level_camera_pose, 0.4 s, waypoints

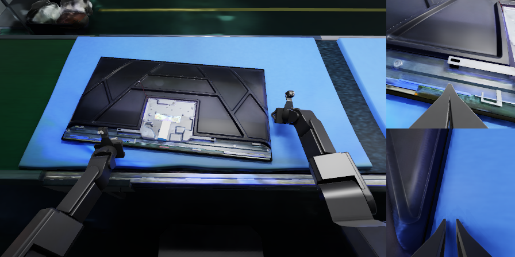R 378 761 488, -21 79 57, 98 20 7, 13. L -325 738 348, -6 57 82, 100 -1 7, 0. Camera 806, 0 88 48, 100 0 0
R595690372479579557598520507013 L419684337494557582600499507000

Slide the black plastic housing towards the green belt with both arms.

R586690373478579557597521509015 L417687338493558581600499509000
